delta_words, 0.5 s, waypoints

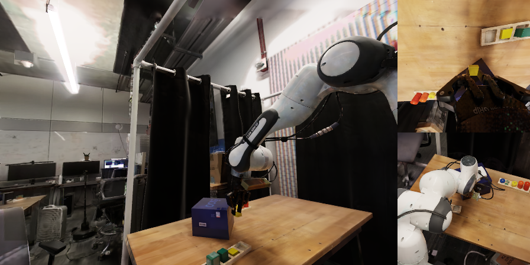R 159 261 779, -14 97 19, -87 -3 -50, 27. Camera 366, 1 -14 99, 100 5 0

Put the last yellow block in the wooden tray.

R left 3 up 11 near 51 tipnear 3 cw 37 tipright 3 close 26
